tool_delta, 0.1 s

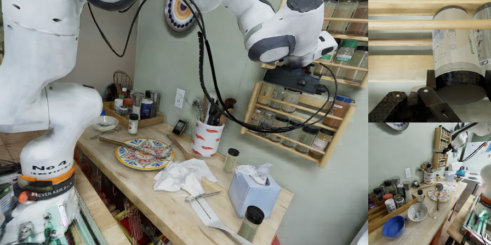R 419 74 691, 52 61 60, -76 0 65, 50. Camera 503, 7 37 93, 98 -18 0

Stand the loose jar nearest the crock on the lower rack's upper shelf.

R499500501500499500472
